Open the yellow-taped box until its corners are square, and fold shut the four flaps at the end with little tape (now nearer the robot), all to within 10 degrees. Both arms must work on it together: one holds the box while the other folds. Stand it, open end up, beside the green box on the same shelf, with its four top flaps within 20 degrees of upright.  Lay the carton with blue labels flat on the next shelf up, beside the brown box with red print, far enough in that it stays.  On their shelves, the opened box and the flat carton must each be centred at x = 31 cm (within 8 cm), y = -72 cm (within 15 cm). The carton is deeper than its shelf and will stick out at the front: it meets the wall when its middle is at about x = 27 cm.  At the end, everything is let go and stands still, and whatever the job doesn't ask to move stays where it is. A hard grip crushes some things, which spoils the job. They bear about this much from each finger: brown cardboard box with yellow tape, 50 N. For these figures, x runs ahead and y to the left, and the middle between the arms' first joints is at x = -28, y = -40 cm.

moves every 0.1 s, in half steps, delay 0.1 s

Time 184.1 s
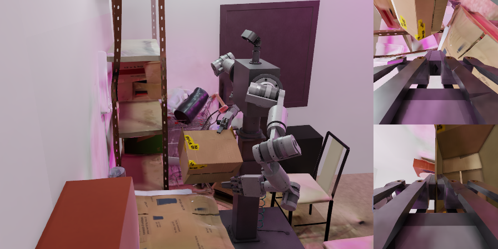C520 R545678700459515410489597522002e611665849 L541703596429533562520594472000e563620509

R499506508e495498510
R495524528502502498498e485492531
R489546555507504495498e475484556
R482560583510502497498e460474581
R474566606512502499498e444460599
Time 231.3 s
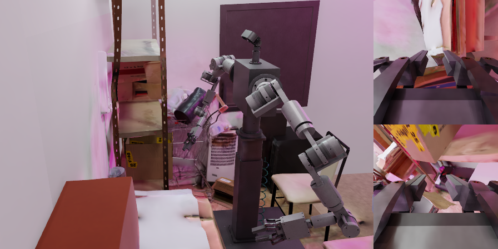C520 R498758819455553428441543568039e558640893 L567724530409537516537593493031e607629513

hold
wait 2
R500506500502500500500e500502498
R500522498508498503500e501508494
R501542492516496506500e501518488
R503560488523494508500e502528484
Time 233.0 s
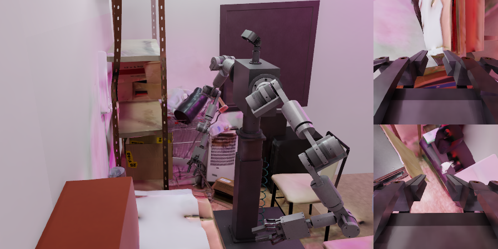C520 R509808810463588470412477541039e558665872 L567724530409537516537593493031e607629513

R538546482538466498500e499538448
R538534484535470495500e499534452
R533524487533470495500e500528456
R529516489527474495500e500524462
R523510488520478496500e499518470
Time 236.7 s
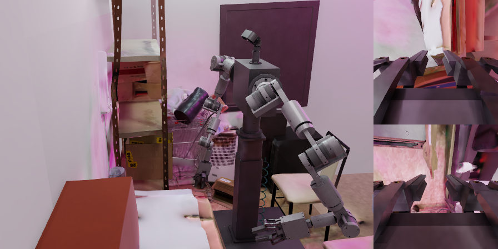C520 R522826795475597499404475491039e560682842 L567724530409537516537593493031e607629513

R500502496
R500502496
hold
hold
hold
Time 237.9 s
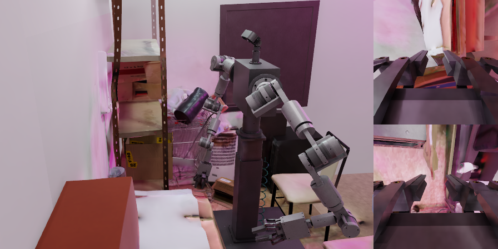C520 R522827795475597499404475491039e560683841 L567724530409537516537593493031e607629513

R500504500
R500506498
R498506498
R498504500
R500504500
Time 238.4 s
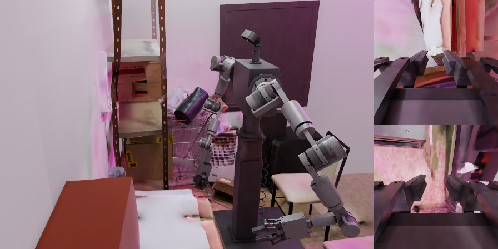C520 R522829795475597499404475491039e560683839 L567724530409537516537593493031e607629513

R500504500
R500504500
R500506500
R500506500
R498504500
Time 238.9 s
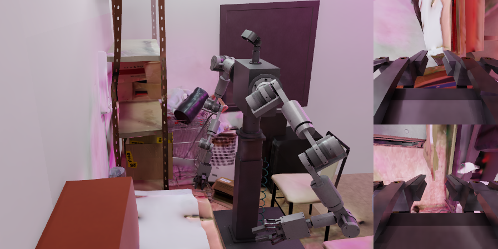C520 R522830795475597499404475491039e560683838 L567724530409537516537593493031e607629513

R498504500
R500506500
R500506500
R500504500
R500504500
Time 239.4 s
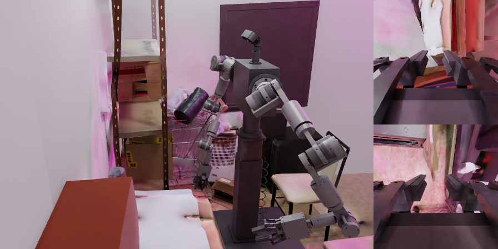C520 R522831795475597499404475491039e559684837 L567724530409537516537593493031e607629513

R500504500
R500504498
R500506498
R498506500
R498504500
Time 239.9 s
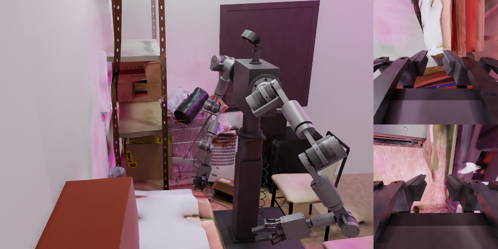C520 R522832795475597499404475491039e559684836 L567724530409537516537593493031e607629513

R500504500
R500506500
R500506500
R500504500
R500504500
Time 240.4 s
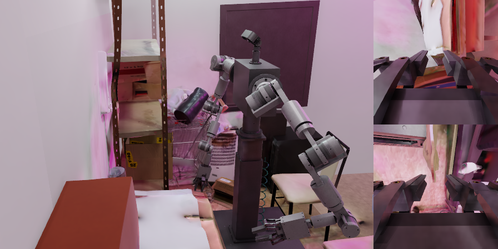C520 R521833795475597499404475491039e559685835 L567724530409537516537593493031e607629513

R498504500
R498504498500500500495
R500506498500500500495
R500506500
R500504500
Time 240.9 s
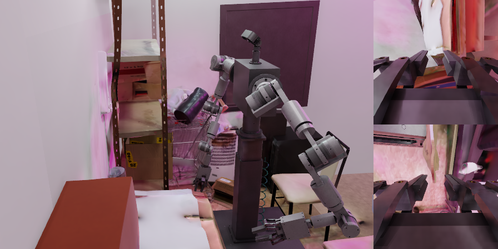C520 R521835795475597499404475491034e558685833 L567724530409537516537593493031e607629513

R500504500e509502493
R500504500
R498504498
R500506500
R500506500
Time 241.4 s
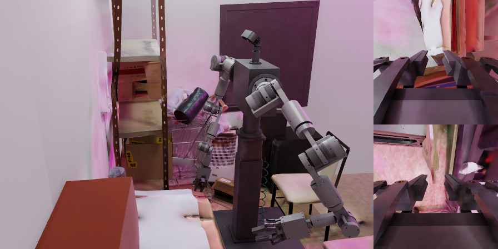C520 R521836795475597499404475491034e559685831 L567724530409537516537593493031e607629513

R500504498
R500504498
R498504500
R498504500
R500506500
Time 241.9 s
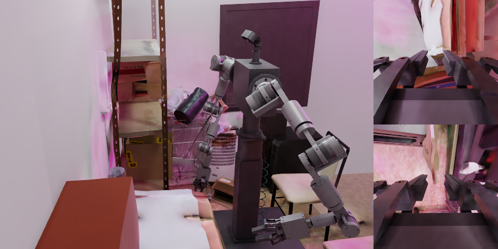C520 R521837795475597499404475491034e559686830 L567724530409537516537593493031e607629513

R500506498
R500504498
R500504500
R498504500
R498506500
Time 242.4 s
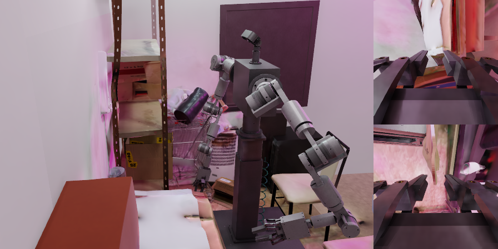C520 R521838795475597499404475491034e558686828 L567724530409537516537593493031e607629513

R500506500
R500504500
R500504500
R500504500
R500504500
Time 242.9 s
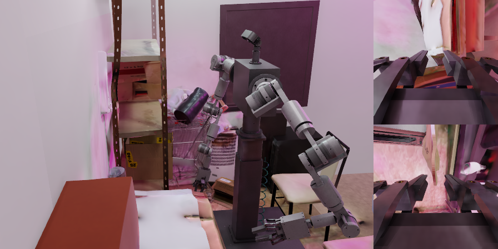C520 R521840795475597499404475491034e558686826 L567724530409537516537593493031e607629513

R498506498
R498506498
R500504500
R500504500
R500504500
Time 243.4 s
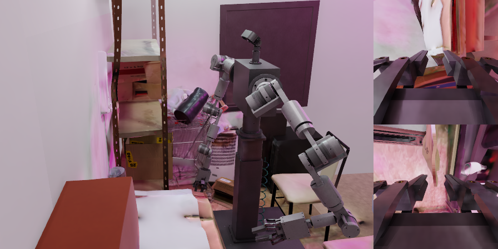C520 R521841795475597499404475491034e557686825 L567724530409537516537593493031e607629513

R500500500
R500500500
hold
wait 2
R502490500
R504482500
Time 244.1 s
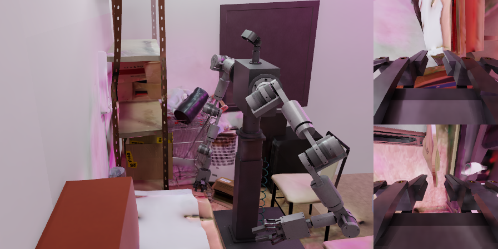C520 R521841794475597498404475491034e557686824 L567724530409537516537593493031e607629513

R508488503500500500505
R509496507500500500505
R510498503
R510500503
R508500501
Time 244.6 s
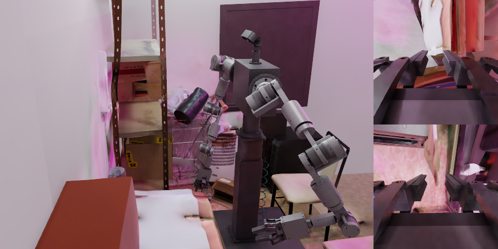C520 R522838794475597498404474491038e559686828 L567724530409537516537593493031e607629513

R504500500
R504500500
R506500501
R506502501
R504502500
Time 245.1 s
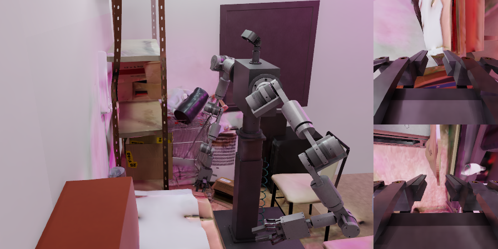C520 R524838795474597498404474491038e560686829 L567724530409537516537593493031e607629513

R504500500
R506500501
R506502503
R504502500
R504500500
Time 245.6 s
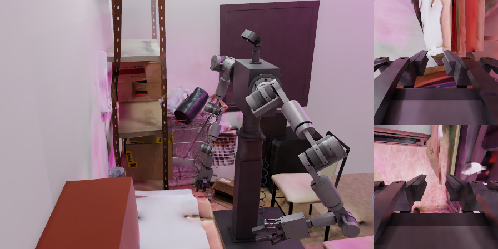C520 R525839796474597499404474491038e561686829 L567724530409537516537593493031e607629513

R504500500
R506502501
R506502501
R504500500
hold
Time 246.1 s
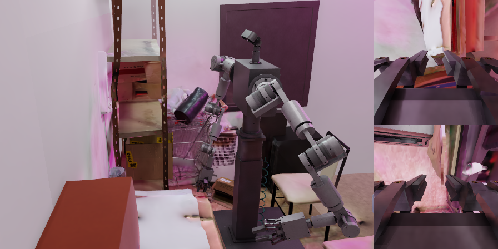C520 R526839796474597499404474491038e562686829 L567724530409537516537593493031e607629513

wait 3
R500502500
R500504500
R498506500
R500506500
R498504498
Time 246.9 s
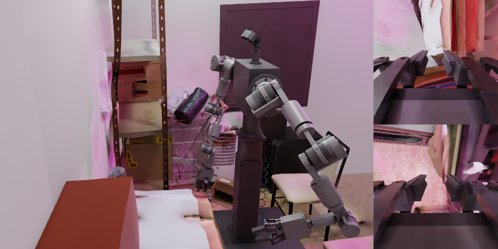C520 R526840796475597499404475491038e562686828 L567724530409537516537593493031e607629513

R498504498
R500504500
R500504500
R498504500
R498506498
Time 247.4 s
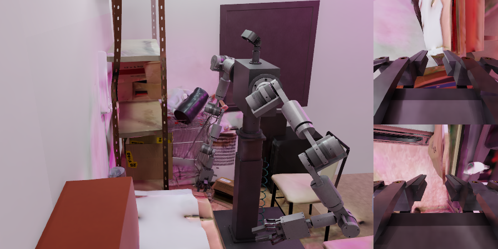C520 R526841796475597499404475491038e561686826 L567724530409537516537593493031e607629513

R500506498
R500504498
R498504500
R498504500
R500504498
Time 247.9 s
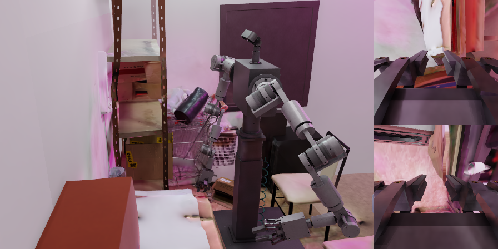C520 R526842796475597499404475491038e560687824 L567724530409537516537593493031e607629513

R500504498
R498504498
R498506500
R498506500
R498504498
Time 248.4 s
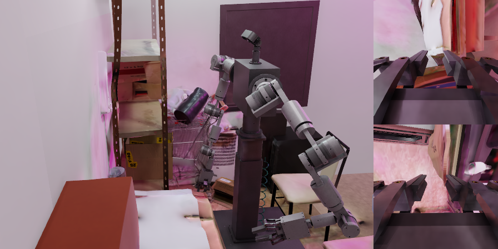C520 R525843796475597499404475491038e560687821 L567724530409537516537593493031e607629513

R500504498
R500504498
R498504500
R498504500
R498504498
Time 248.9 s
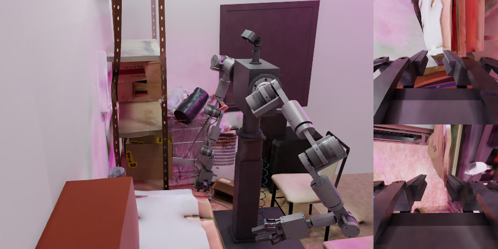C520 R525844796475597499404475491038e559687819 L567724530409537516537593493031e607629513

R498504498
R498504498
R500504500
R498504498
R498506500
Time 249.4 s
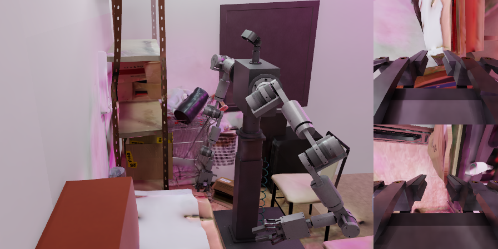C520 R525846796475597499404475491038e558687816 L567724530409537516537593493031e607629513

R498506498
R500504498
R498504498
R498504500
R498504496
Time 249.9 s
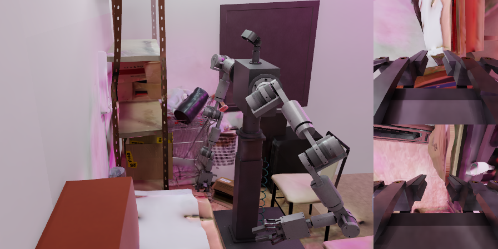C520 R525847796475597499404475491038e558688811 L567724530409537516537593493031e607629513

hold
hold
hold
hold
hold
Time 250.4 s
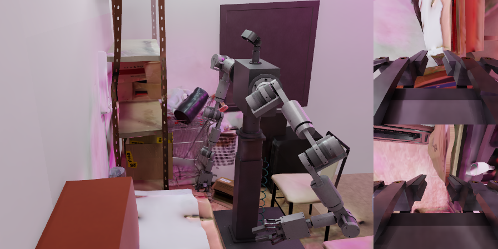C520 R525847796475597499404475491038e558688809 L567724530409537516537593493031e607629513

hold
R500500502500500500462
R498500500500500500462
R500500500500500500474
R500500500500500500493
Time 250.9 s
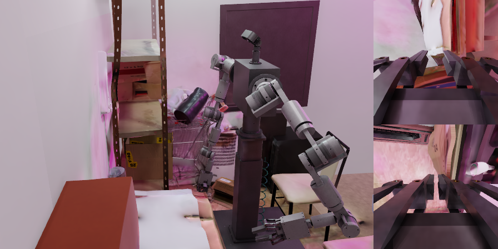C520 R525847796475597499404475491007e558688809 L567724530409537516537593493031e607629513

R500500500500500500493
R500500500500500500493
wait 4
Re498500504
R500498498500500498493e492500515
R500496500500500496493e487500535
R498492504498500496493e483498549
R497486506498498496493e482496563
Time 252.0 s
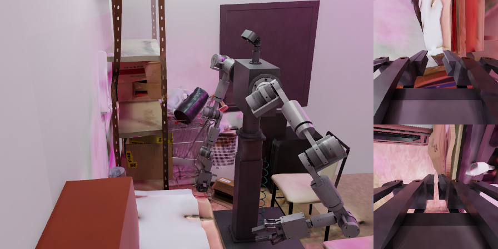C520 R524846795476597498403476492007e555687814 L567724530409537516537593493031e607629513

R494478516e479492572
R490468521e479488576
R488462525e478484578
R486456525e479482572
R488456523502502502494e484480565
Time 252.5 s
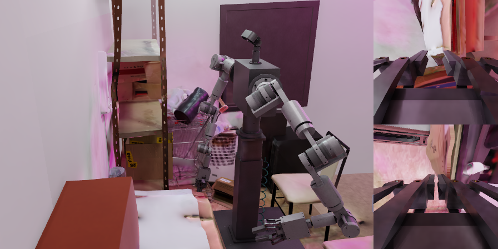C520 R522838797478597497403478490006e550685832 L567724530409537516537593493031e607629513

R488460523504502504494e487482553
R490466519502500504494e490486541
R497480512e493490527
R501494508e497496510
R502498504
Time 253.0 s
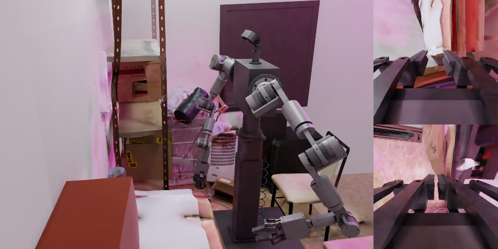C520 R518830802475597499404475490006e547681843 L567724530409537516537593493031e607629513

hold
R504500502
R506502503
R506502503
hold
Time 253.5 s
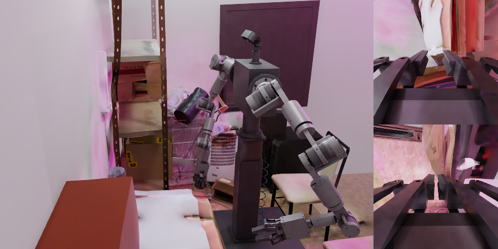C520 R518830802475597499404475490006e547681843 L567724530409537516537593493031e607629513

hold
hold
hold
hold
hold
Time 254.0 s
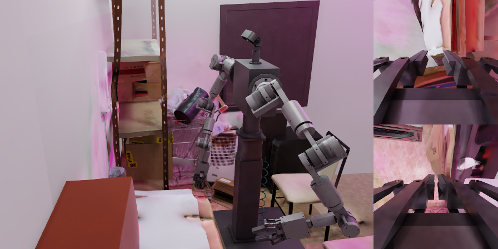C520 R518830802475597499404475490006e547681843 L567724530409537516537593493031e607629513

hold
hold
hold
hold
hold
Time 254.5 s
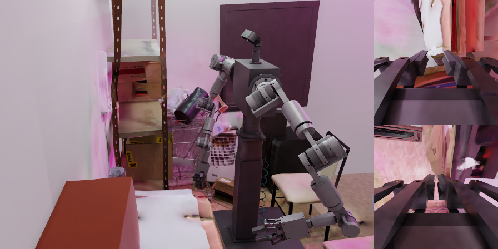C520 R518830802475597499404475491006e547681843 L567724530409537516537593493031e607629513

hold
hold
hold
hold
hold
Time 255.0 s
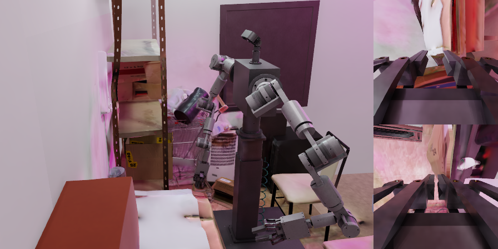C520 R518830802475597499404475491006e547681843 L567724530409537516537593493031e607629513

hold
hold
hold
hold
hold
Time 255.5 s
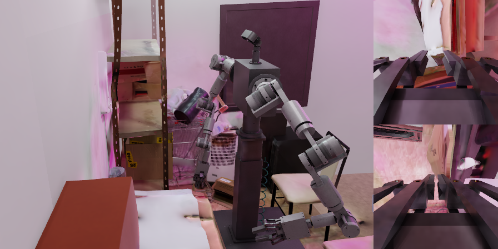C520 R518830802475597499404475491006e547681843 L567724530409537516537593493031e607629513

hold
hold
hold
hold
hold
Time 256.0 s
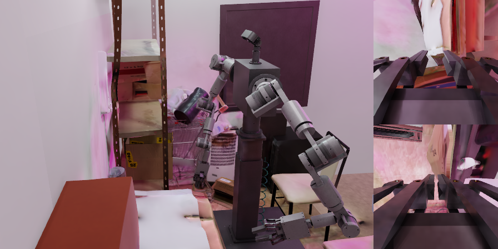C520 R518830802475597499404475491006e547681843 L567724530409537516537593493031e607629513

hold
hold
hold
hold
hold
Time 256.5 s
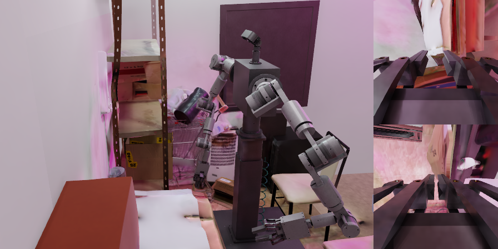C520 R518830802475597499404475491006e547681844 L567724530409537516537593493031e607629513

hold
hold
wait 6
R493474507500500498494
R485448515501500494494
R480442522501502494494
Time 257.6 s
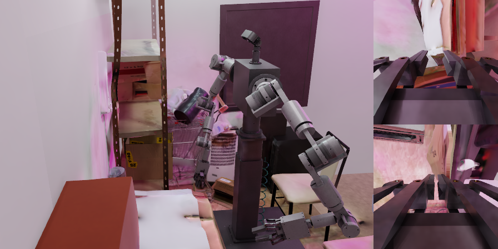C520 R519826802477597498403477490006e546679847 L567724530409537516537593493031e607629513

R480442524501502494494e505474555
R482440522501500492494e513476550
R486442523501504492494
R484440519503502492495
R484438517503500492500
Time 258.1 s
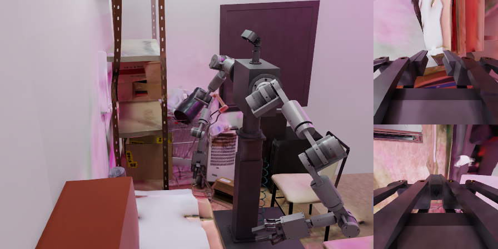C520 R514810807484599499402484491000e544671860 L567724530409537516537593493031e607629513

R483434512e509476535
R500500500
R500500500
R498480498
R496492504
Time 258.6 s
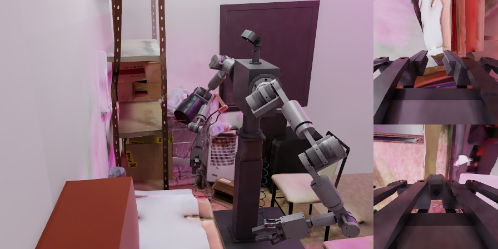C520 R512801807486599499401486491000e544668865 L567724530409537516537593493031e607629513

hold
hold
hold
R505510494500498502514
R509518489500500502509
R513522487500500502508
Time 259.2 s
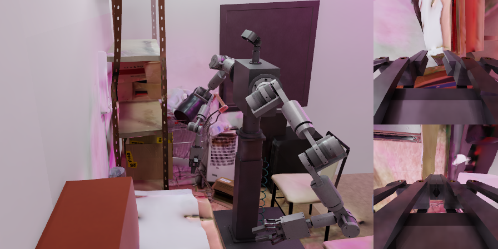C520 R511802808485599500402485490004e544669864 L567724530409537516537593493031e607629513

R513522487e530518483
R513522487e532518483
R511518491498502502500
R511518491500502502507
R513520489500502502507
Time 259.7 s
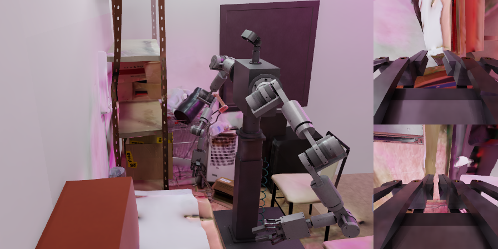C520 R515808805484599500402484491009e549673860 L567724530409537516537593493031e607629513

R511522485500500502506
R513522487
R511522487500500502500
R509518491
R511516489498502502509
